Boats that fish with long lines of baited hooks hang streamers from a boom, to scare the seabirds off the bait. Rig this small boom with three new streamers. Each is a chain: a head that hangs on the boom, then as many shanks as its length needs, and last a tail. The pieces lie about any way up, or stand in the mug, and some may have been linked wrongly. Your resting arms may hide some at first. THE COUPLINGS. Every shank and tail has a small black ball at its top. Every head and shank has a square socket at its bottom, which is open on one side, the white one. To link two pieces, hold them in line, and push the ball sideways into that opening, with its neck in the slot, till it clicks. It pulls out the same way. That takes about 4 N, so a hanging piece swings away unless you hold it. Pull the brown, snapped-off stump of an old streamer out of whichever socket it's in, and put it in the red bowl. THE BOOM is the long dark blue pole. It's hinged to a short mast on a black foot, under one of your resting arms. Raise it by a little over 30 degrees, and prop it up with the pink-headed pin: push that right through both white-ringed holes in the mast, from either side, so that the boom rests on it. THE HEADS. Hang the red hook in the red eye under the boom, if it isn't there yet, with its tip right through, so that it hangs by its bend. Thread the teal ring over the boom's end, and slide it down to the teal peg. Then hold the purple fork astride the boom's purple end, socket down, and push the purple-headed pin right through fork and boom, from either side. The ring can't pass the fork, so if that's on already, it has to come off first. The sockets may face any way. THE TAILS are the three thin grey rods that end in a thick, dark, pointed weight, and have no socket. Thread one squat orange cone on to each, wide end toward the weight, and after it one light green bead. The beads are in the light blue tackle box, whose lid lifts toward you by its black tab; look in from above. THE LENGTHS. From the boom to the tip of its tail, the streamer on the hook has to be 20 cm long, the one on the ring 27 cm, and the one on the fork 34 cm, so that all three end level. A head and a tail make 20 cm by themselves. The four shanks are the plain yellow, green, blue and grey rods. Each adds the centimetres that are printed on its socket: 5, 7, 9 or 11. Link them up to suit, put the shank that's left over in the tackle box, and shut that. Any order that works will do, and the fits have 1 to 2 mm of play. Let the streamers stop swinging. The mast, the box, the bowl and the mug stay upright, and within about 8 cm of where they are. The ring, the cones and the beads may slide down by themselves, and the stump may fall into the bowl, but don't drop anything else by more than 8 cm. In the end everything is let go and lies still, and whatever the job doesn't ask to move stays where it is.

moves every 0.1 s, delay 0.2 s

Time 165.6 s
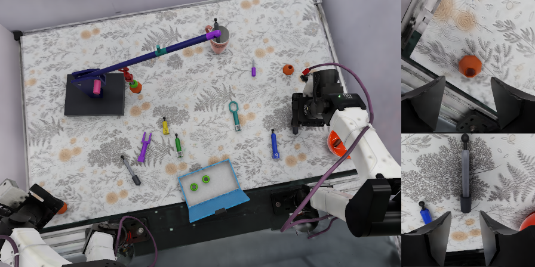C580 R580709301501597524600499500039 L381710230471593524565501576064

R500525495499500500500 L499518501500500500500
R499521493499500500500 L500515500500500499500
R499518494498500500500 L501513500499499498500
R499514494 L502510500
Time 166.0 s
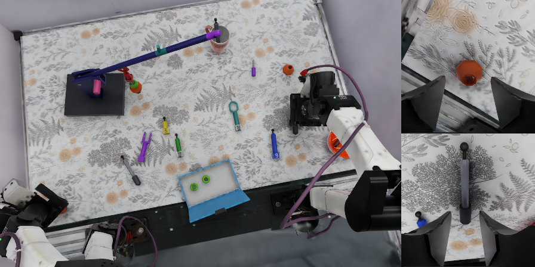C580 R580714301501597523600499500039 L382715230471593524565500576064

R499513493 L503508500
R499511492 L502505499
R499509493 L501504499
R499508494 L500502500
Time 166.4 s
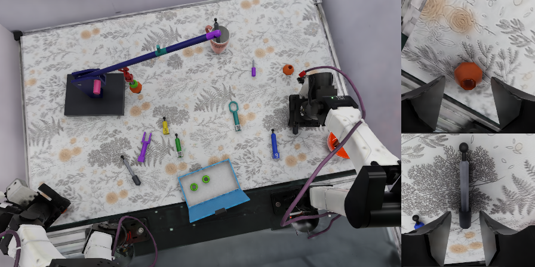C580 R580716301501597522600499500039 L383718230473593524566500575064

R499507495 L500502500
R499507495 L500502500
R499506495 L500502499
R499503497 L500502499
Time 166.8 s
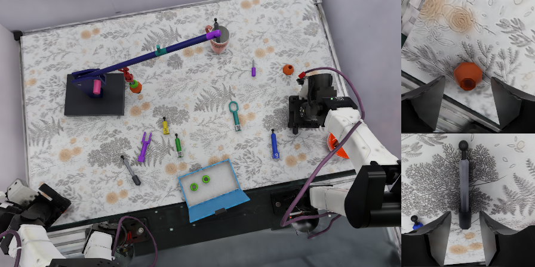C580 R580718300501598522600499500039 L383718230473593524566500575064

hold
hold
hold
hold
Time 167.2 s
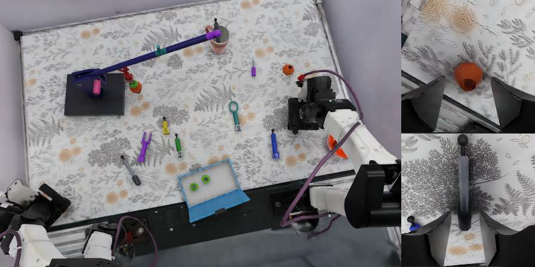C580 R580719299501598521600499500039 L383718230472593523565500576064

hold
R499499500500500500460 L500500500500501499460
R500499500500501500460 L501500500500501499460
R500499500500501500474 L500500501500501499460
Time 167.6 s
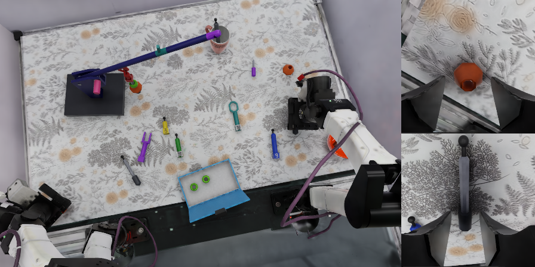C580 R580719299501598522600499500026 L383719230473593523565500576053

R500499500500501501483 L500499501500501500464
R500499500500501501483 L500499501500501500464
R500499500500500500483 L500499501500501500464
hold
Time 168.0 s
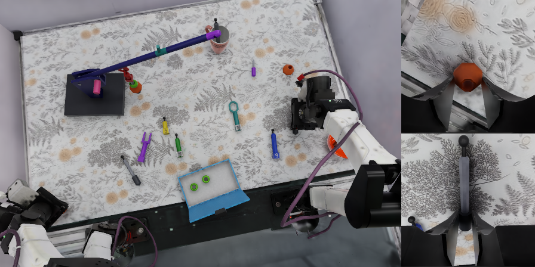C580 R580719299501598522600499500017 L383719230473593523565500576037

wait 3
R500498498499500500490 L502499499500500499490
R500497496 L505499498499500498490
R498492494498499501490 L511494497499501496490
R496488492497498501490 L517489497498502493490
R485482496502494505490 L528481500498505491490
R474476502507491510490 L535472504500508492490
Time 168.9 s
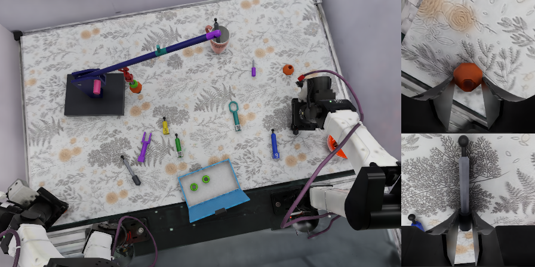C580 R580718298501598521600499500017 L385718229476595522565499576037

R455469510518484516490 L546465512502513493490
R440467513525479521490 L555462517503515492490
R425468508530473525490 L563461524504518492490
R417470503533470527490 L567461528505519493490
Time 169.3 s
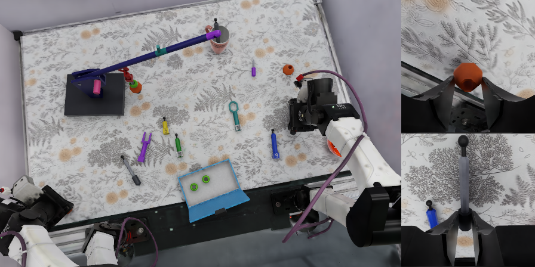C580 R571709299489594533599508510017 L394709232482595525574497567037

R412469501536467528490 L569460532507520494490
R409464501539467529490 L568459534508520495490
R409459499540467529490 L569459536508522495490
R410454497540467530490 L569458537509524495490
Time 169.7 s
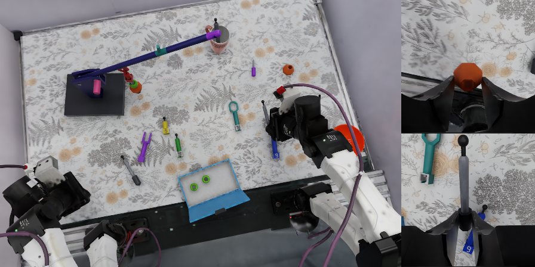C580 R551704296460578549589520541017 L411699242491594534589492544037

R416451494538469530490 L571459536508527495490
R420450492538470530490 L571459536508528495490
R427450489536472529490 L572460535507530495490
R432453486534473528490 L573459535507531496490
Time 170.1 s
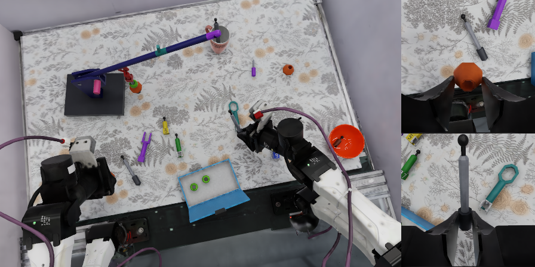C580 R526698291428548550564521574017 L434686255510590543599486506037

R437452483533473527490 L573460535508531495490
R440451481534473528490 L574460535509531494490
R445459480532474525490 L567467531508527494490
R450468479529476522490 L560469529510524494490
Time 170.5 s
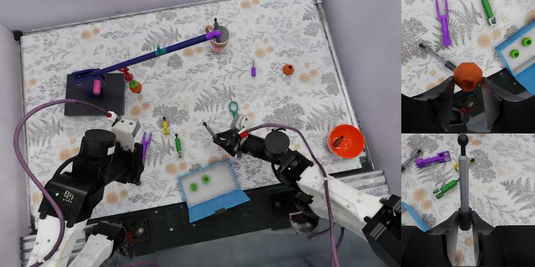C580 R505692284408519533536512593017 L460675267529589536593483467037

R458478482523480517490 L546478524509517494490
R462482486519483515490 L535485520507512495490
R468484494514488512490 L522491513505507496490
R473489498511491509490 L515492509504505497490
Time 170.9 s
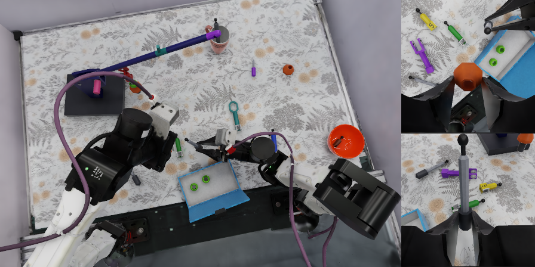C580 R493695278401508515515502599017 L475670273539586533584482448037

R482487500509494507490 L510492506504504497490
R487485501508496507490 L508491505505503497490
R490484501508497507490 L507490505505503496490
R491485502507498506490 L507490505505502496490
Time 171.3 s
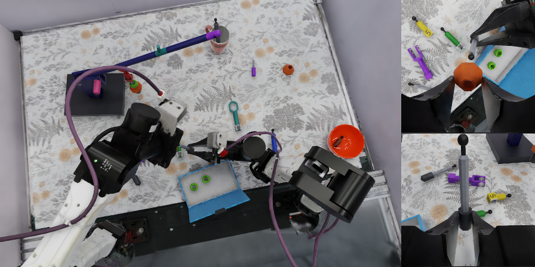C580 R488696277401505510510500600018 L477670275539586532583482447037

R491486502507498506490 L506491505505502497490
R492487502507498505490 L506491504504502497490
R493489502506498505490 L505491504504502497490
R496492500504498503490 L504492503503501497490
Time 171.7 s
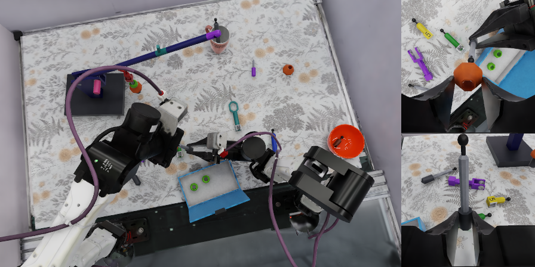C580 R487694277400502509509497600018 L478670275540586532582482446037

R498496500 L502494502502501498490
L501496500
L499497500
L499498499
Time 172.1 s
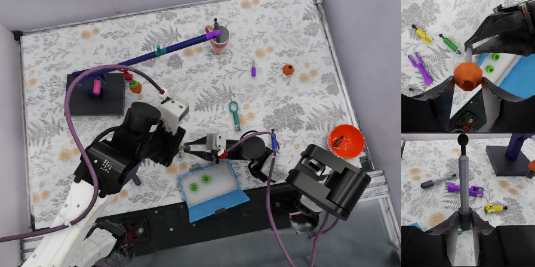C580 R486692277400499507507493600018 L479669276543584533581481445037

L499499499
hold
hold
hold
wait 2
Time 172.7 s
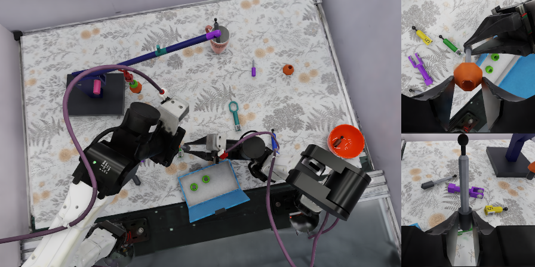C580 R486692277400499507507493600018 L479668276543584534581481444037

L500500500
L501500501501500500490
L502502502
L503504502501500499490
L503507502
L502509501
L501513499499500501490
L500514497497500501490
L500513497497500501490
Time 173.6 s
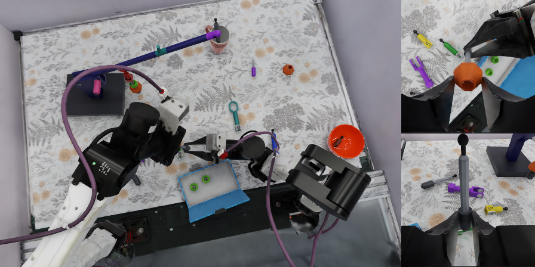C580 R486692277400499507507493600018 L480668277544582536580481444037

L500512498
L500512498
L500511498
L500511498
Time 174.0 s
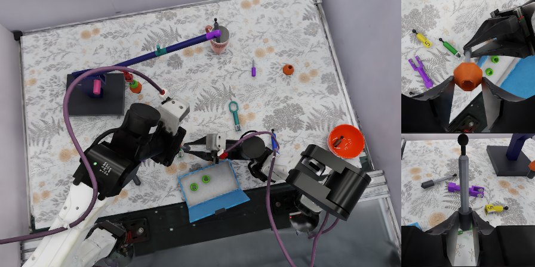C580 R486692277400499507507493600018 L480668277544582535580481443037

L500509498
L501505499
L501503500
hold
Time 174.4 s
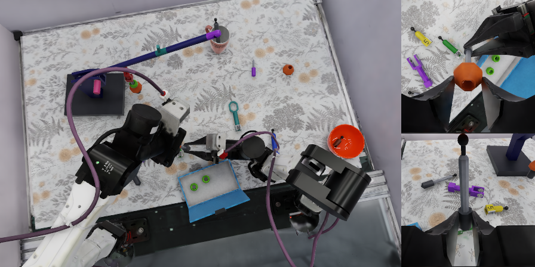C580 R486692277400499507507493600018 L480670276544583534580481444037

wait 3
L501501501
L501500501501500500490
L502502502
L503504503502500499490
L503506503
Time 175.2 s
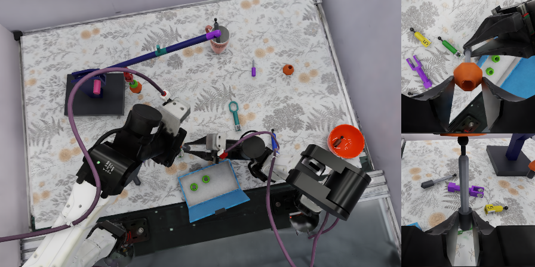C580 R486692277400499507507493600018 L480671276544583534580481443037

L503507504
R499497499 L503504503
R499497499 L503503503
R499497499 L503504503
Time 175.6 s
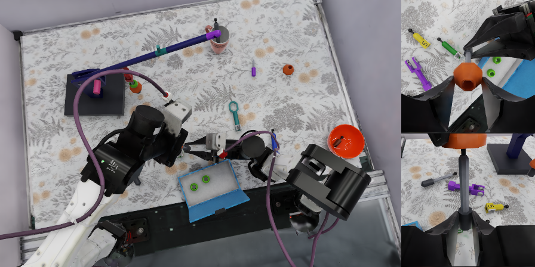C580 R486693277400500507507494600018 L481674276544583534580481443037

R499497499 L503503503
R499497499 L503504502
R499498499 L502504502501499499490
L502503502
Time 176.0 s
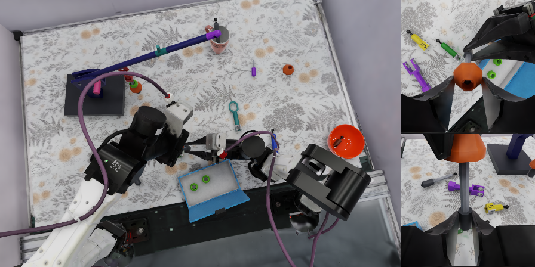C580 R486692277400500507507494600018 L481676277544583534580481443037

L501502501500499500490
L501501500
hold
hold
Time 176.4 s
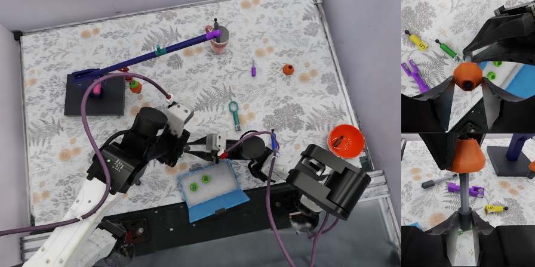C580 R486692277400499507507493600018 L482677277544583534580481443037

hold
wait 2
R500501504 L499502500500500500514
R500501506500501500490 L499504499499500501514
R500502516500504499490 L499502500500500500514
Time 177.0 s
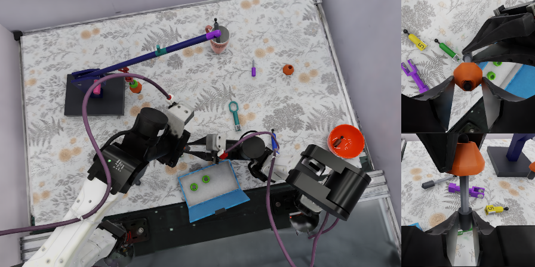C580 R486692277400499507507493600018 L482678276544583534580480443037

R501504525499506498490 L499499500
R501506538498510498490 L498496498
R502511546497512497490 L497493497
R503515545497511496490 L494492493498501501500
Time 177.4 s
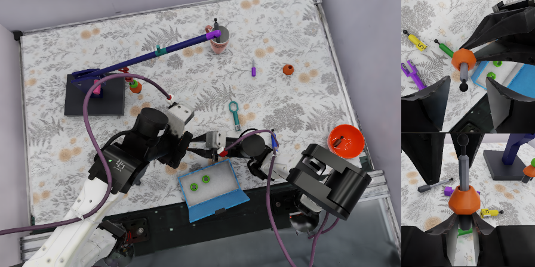C580 R485689282401496510511491599018 L482678276544583534580480443050

R503515542496510496490 L491490489497501502500
R503513532497508496490 L492489487500504503500
R503512524497506497490 L496486486503508503500
R503513515497504496490 L504493485508513504487
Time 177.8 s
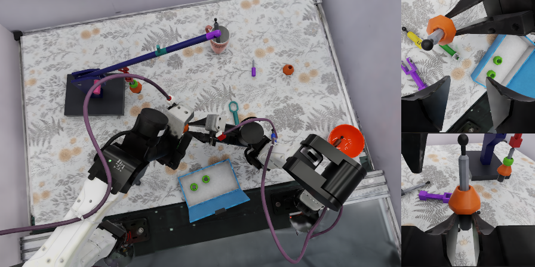C580 R485688295402495520521491597018 L481678275543584532580480444050

R503514510497502496490 L511502484511517505487
R503514508497502496490 L518523477512522508490
R503514506497502496490 L521540474512524510500
R503514506497502496490 L522550469510525511500
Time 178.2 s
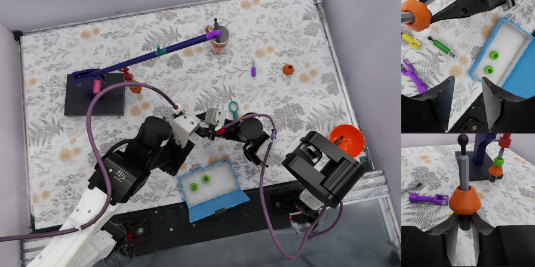C580 R485688297403495522523491597018 L485679269546583530572485432038

R503514506497501496490 L522552468509525511500
R503513505497501497490 L517545471507522510500
R502508503 L512541473505519509500
R501503500 L505533480503514509500
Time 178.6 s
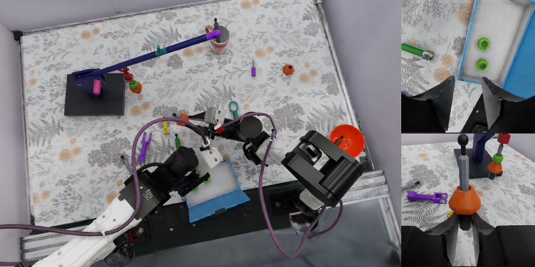C580 R486691298403498524524493597018 L492696254544588520551494414038

L499527485501510508500
R500498498 L497515494502506506500
R500498498 L496507500502504504500
R500498498 L496503503502502503500
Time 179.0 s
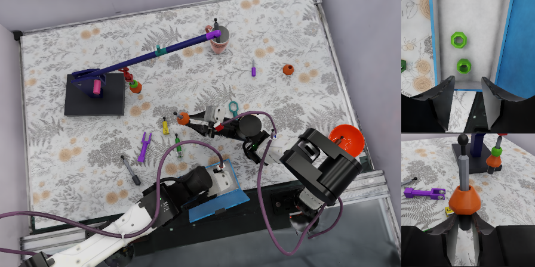C580 R486692299403499524524494597018 L494705247541590514540496409038

R500498498 L495503504502502503500
R500498499 L495503503502502504500
L495503503502502504500
L496503502501501503500
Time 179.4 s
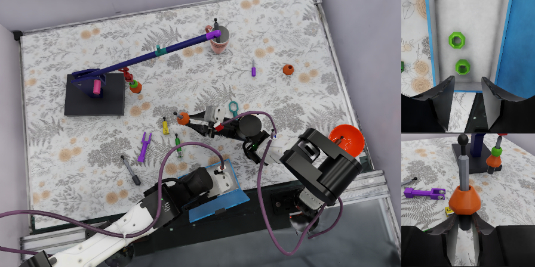C580 R486692299403499524524494597018 L494705247541590514540497408038

L496502502
L497500500
L498500499
L498500499
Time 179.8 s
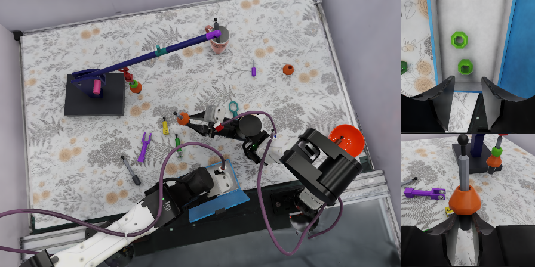C580 R486692299403499524524494597018 L494706248539591515539499408038

hold
hold
hold
hold
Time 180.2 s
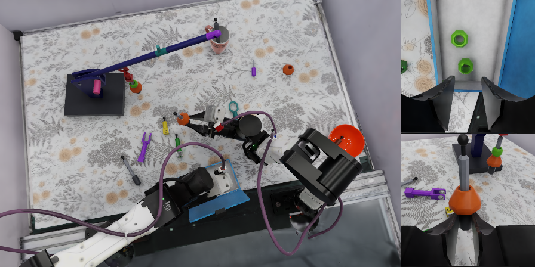C580 R486692299403499524524494597018 L493706247538591515538499408038

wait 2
L502500503501500499500
L504501505502499498500
L506504507503499497500
L508508509504498496500
L507514509503498497500
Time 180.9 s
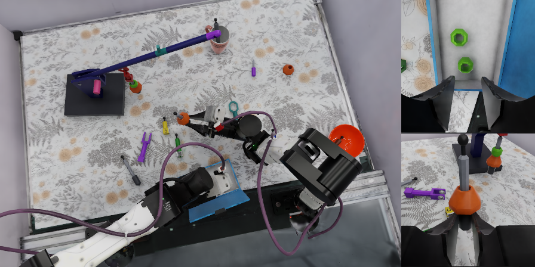C580 R486692299403499524524493597018 L493706247538591515538499408038

L505519507502498498500
L503519505
L501519504501499499500
L499516502501499499500
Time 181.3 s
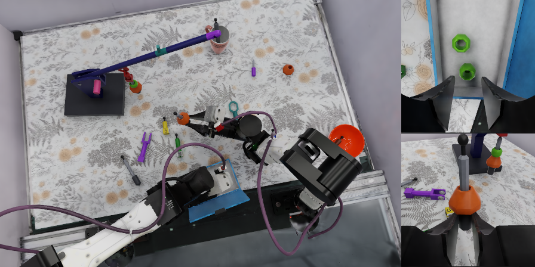C580 R486692299403499524524493597018 L494711248538591516539500408038

L498515501500499500500
L499510502
L500506503
L502503503
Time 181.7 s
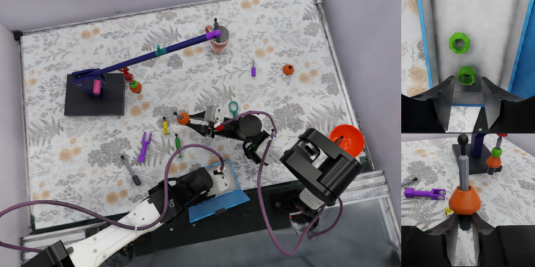C580 R486692299403499524524493597018 L493715248537592515539500408038

L501502503
L501502503
L501502503
L500502503
